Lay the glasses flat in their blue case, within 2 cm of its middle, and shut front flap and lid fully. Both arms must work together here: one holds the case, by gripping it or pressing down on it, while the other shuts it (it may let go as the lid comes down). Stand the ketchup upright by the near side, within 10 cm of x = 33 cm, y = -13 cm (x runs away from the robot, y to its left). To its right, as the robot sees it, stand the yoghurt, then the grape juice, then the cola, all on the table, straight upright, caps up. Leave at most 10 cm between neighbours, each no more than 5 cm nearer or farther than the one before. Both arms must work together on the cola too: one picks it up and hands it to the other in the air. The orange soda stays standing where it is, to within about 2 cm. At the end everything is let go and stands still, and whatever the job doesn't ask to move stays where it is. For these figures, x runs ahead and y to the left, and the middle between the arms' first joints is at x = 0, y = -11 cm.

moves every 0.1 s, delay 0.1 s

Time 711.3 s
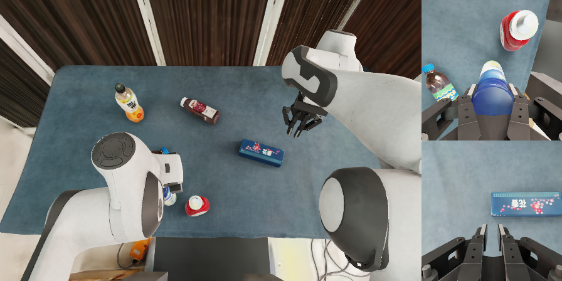C567 R571689335486590458405500531016e563577256 L464672284502600501518500402042e463559176

L503488535499494502490
L506490537498494502490
L507489544499493502490
L506490537499495502490
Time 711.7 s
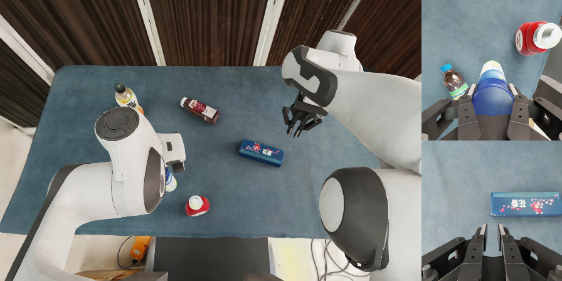C567 R571689335486590458405500531016e563577256 L465669294501600501523500403042e463557185

L513490537499494501490e478489540
L520490536500493501490e475490541
L527490539500492501490
L522492531500494501490
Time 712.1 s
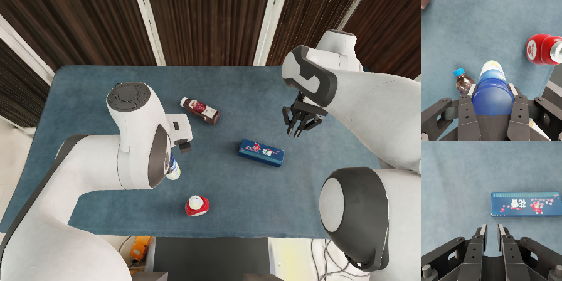C567 R571689335486590458405500531016e563577256 L468667303501600500527500404042e460555195

L529493525501494500490
L534495519501493500490
L541496516501492501490
L532496512501494502490
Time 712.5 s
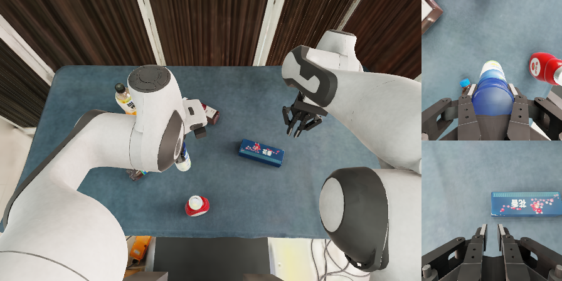C567 R571689335486590458405500531016e563577256 L478665311501600499533499406042e454553205

L534496507501494501490
L535497504501494501490
L540499501501493502490
L530499500501495502490
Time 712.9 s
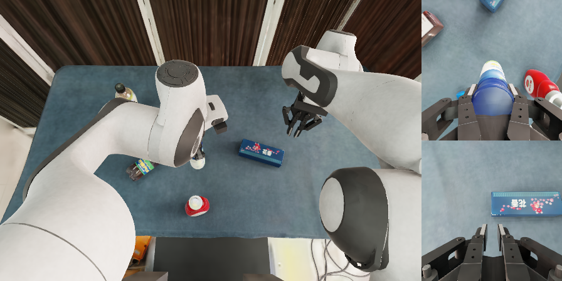C567 R571689335486590458405500531016e563577256 L490665312502600499537498407042e452553210

L528501492501494503490
L527504484501492504490
L531507478501491504490
L523507482501493504490
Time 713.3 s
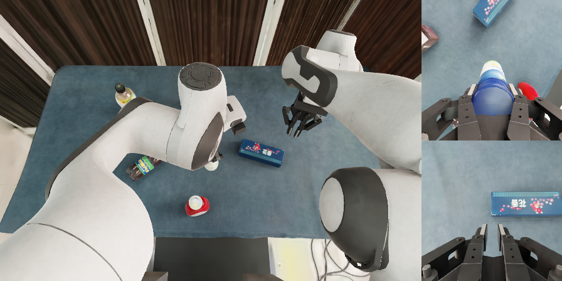C567 R571689335486590458405500531016e563577256 L501664310504600499541498409042e453554210

L517510474501493505490
L511512468502492505490
L508514460502492504490
L503513468502494504490e502498477
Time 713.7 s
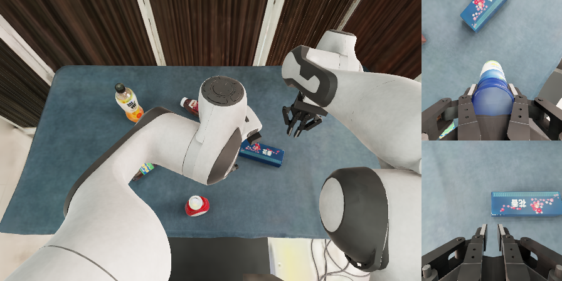C567 R571689335486590458405500531016e563577256 L509665302503600498546497411042e455554207

L500514465502494504490e507500470
L498514463502493503490
L496513459504492503490
L495509470505494504490
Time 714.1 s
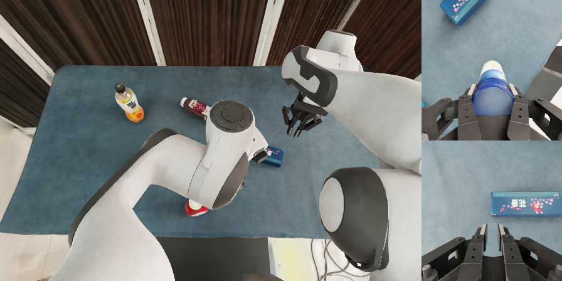C567 R571689335486590458405500531016e563577256 L511669290503600495550494413042e454553201

L494511472506494505490
L493511476506494505490
L493512477506494504490
L492512480506494503490
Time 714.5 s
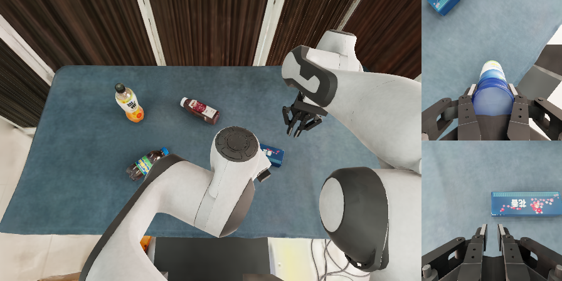C567 R571689335486590458405500531016e563577256 L513673280502600495553495415042e457554193

L492513488506495503490
L491513495505496503490
L491512500505497502490
L493511501504497502490
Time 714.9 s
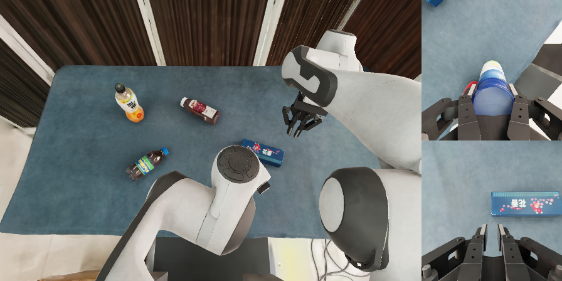C567 R571689335486590458405500531016e563577256 L512677275501600497555497416042e458555189

L494511502503497502490
L496512502503497501490
L496512502503497501490
L496511502503498501490
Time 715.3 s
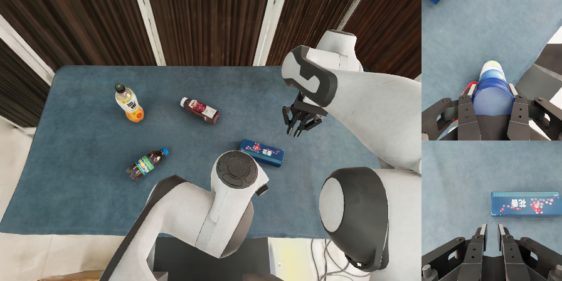C567 R571689335486590458405500531016e563577256 L512680275501600498555498417042e459555189

L496508501502498501490
L496505502502498502490
L496503502502498502490
L496503503503498502490
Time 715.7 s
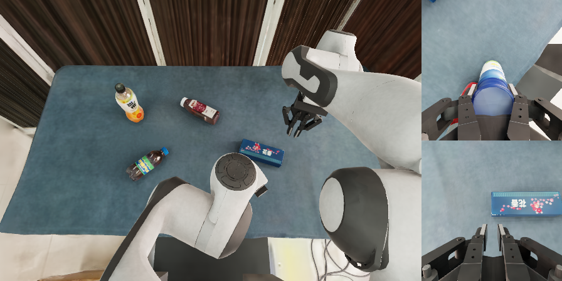C567 R571689335486590458405500531016e563577256 L512681274501600498555497417042e459555191

L496502503503498502490
L496502503502499502490
L496502501
L496502501
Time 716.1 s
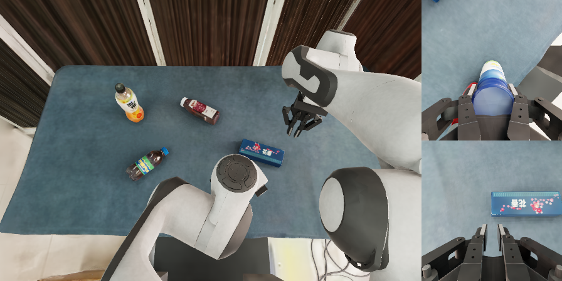C567 R571689335486590458405500531016e563577256 L512682275501600499557499418042e459555191

L497502500
L497501500
L497501500
L497501500
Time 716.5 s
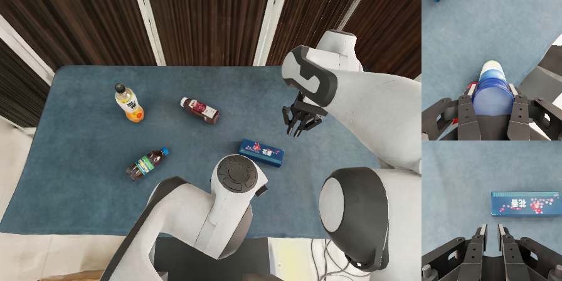C567 R571689335486590458405500531016e563577256 L512682275500600500557500418042e459555191

L497501500500500500540
L497501500500500500540
L497501500500500500540
L498501499500500500535
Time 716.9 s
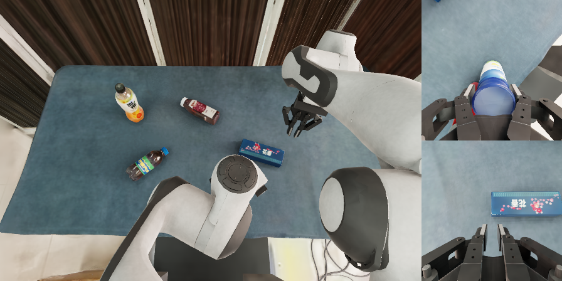C567 R571689335486590458405500531016e563577256 L511682275500600500557500418055e459555191

L499500499500500500526
L500499500500500500517
L500499500500500500508
hold
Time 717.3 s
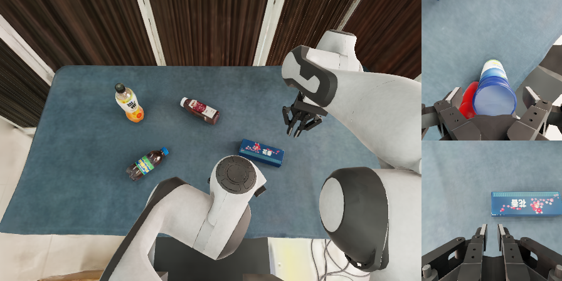C567 R571689335486590458405500531016e563577256 L511682275500600500557500418085e459555191

hold
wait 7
L500485500
L500470500
L500457499
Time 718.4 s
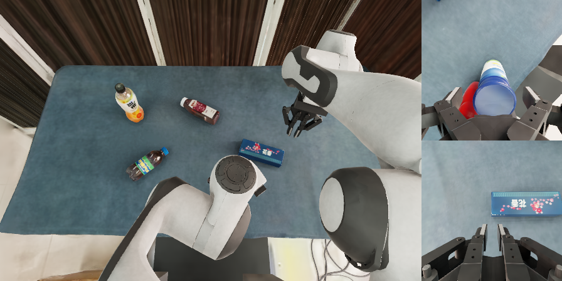C567 R571689335486590458405500531016e563577256 L511681275500600500557500418085e458555190

R489500505503495502540 L495451500
R477499511505490503540 L488449501
R469499513506487504540 L483454501
R463498514507485504540 L472467502
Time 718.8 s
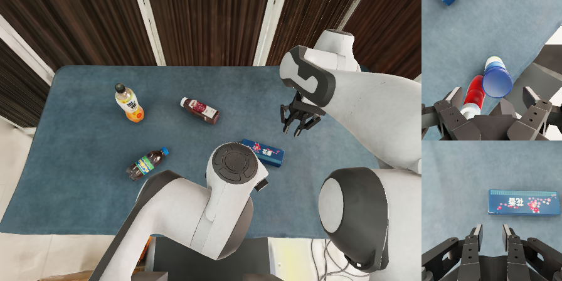C567 R568689337487591460404498527034e562577256 L509668276500600500558500418085e457555181

R462497515507484504532 L463480502
R464496514507484504522 L456490502
R466496514507484504513 L452496501
R467495514507483504500 L450498501
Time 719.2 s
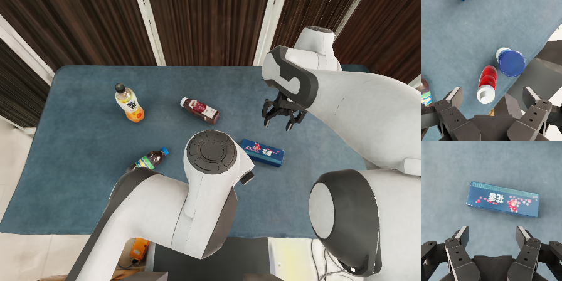C567 R556689342488593465401492512068e559577256 L498661278499600501557501418085e456557174

R468495515507483503500 L451498500
R468494516507483503500 L452497500
R468494517507483502500 L452497500
R469494518507482502500 L452497501
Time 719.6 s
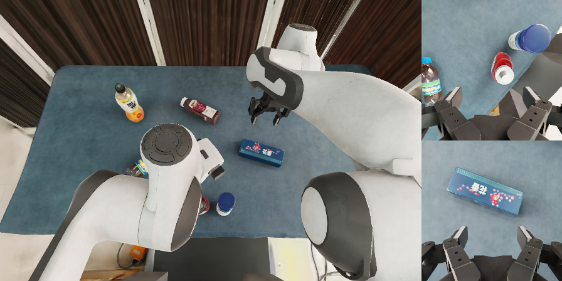C567 R545689346488594469401486496070e556577256 L483660280500600500558500418085e455558171

R469495519507482501500 L451497502
R469496520507482501500 L449497502
R469498521507482500500 L448496503
R469499522507482500500 L447496504e500501498
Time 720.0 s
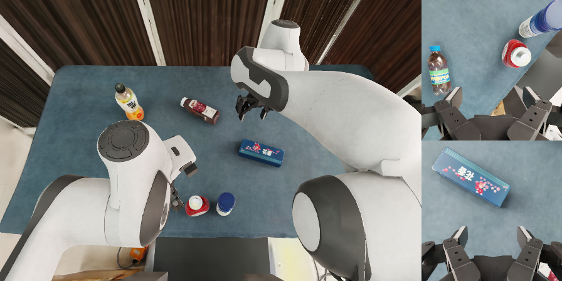C567 R535687350490596475403484480070e553577256 L470660282501600500558500418085e454558169

R468501523507481500500 L447496504e500500501
R468502524507482500500 L447496504
R468503524507482500500 L448496504
R468503525506482500500 L448496505
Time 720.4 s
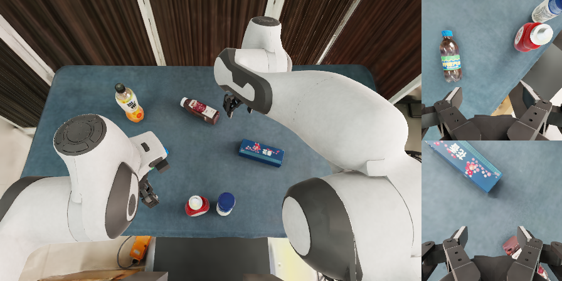C567 R524686354492598480409485463070e550578257 L455659284501600501558500418085e453558170

R468502525506482499500 L448496505
R467502526506482499500 L448497505
R467502527507481499500 L448497506
R467502527507482499500 L449498506
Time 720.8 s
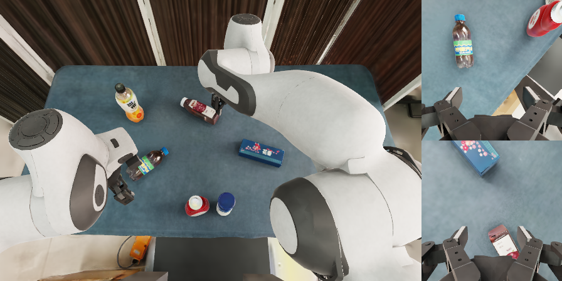C567 R514686358494599485416486447070e546581259 L440657285500600501558501418085e453557171

R464502528507481499500 L464500505
R461502529507479498500 L479501505
R467502527506482498500 L492501505
R466503528506482498500 L497500505
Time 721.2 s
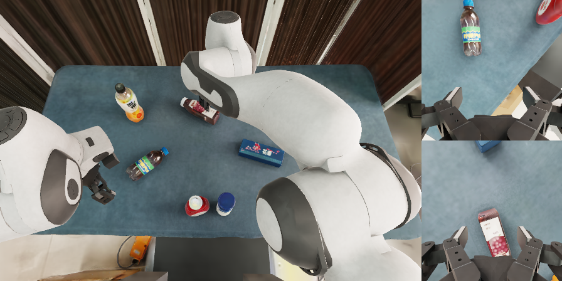C567 R502685363496599490428490432070e542585261 L430657285501600500558500419085e453556174

R468503527506483498500 L497499506
R470503527506483498500 L497499506
R480503521504488498500 L498499505
R485509518503491498500 L498500504
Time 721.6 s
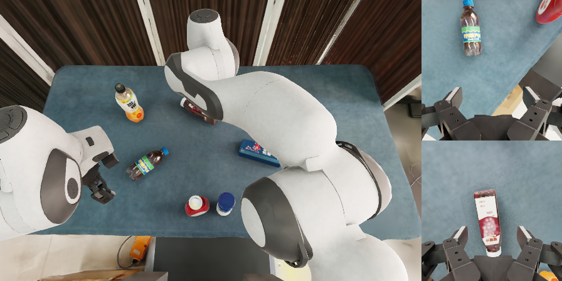C567 R492685368497600496440495421070e537590263 L430657286500600500557500418085e453556174

R491513516502493498500 L498501503
R493515515502494498500 L499501502
R494515514502494498500
R494513513502495498500
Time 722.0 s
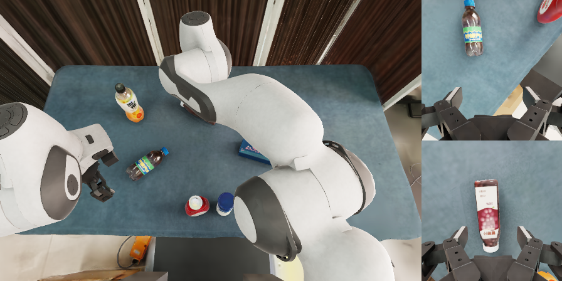C567 R488688370498600497445497417070e535594265 L429657287500600500557500418085e453556176

R494511513502495498500
R494510513502496498500
R494509513503496498500
R495509512503496498500
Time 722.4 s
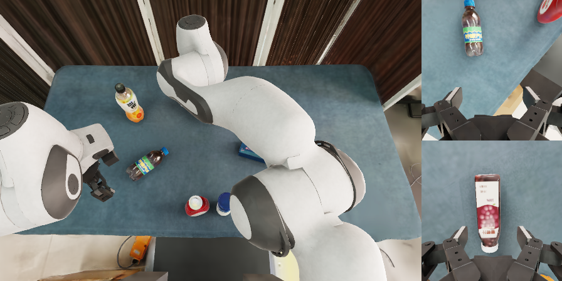C567 R486691371499600498448497415070e534597266 L429657287500600500557500418085e453555176

R497507511502497499500
R499505510502498499500
R500503510
R501502509
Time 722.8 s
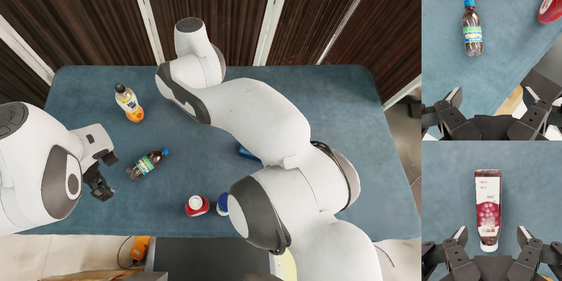C567 R485693372499600499449498414070e533598267 L429657287500600500557500418085e453555176

R501502509
R501502508
R501502507
R500502505
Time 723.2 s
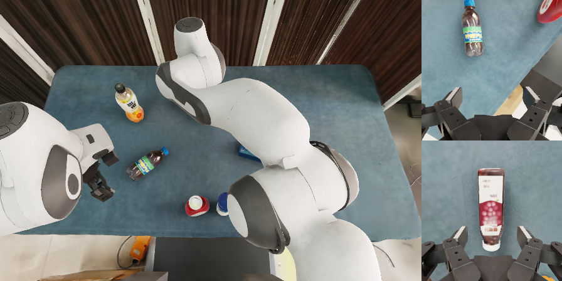C567 R485693373499600500450500414070e533599267 L429657287500600500557500418085e453555176

R500501502
hold
hold
R501498498
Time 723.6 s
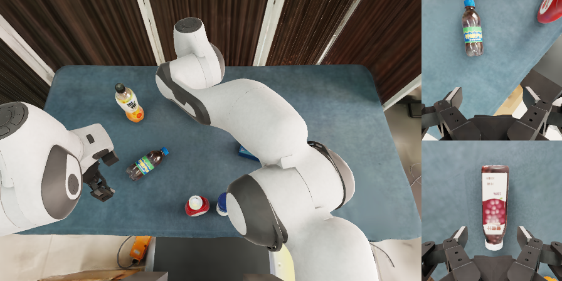C567 R485694374500600501450501413070e533601268 L429657287500600500557500418085e453556176

R501498498
R501499497
R502499497
R502499497
R501499498
R501499499
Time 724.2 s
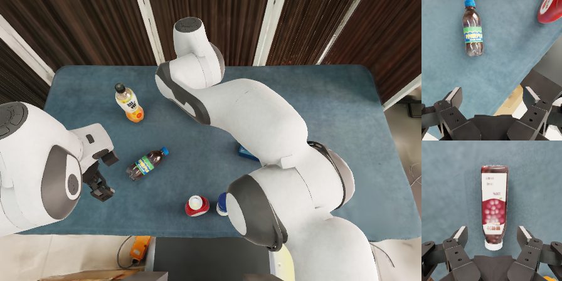C567 R485694374500600500450500413070e533601268 L429657287500600500557500418085e453556176

hold
hold
R500514499
R498529499
R498534499
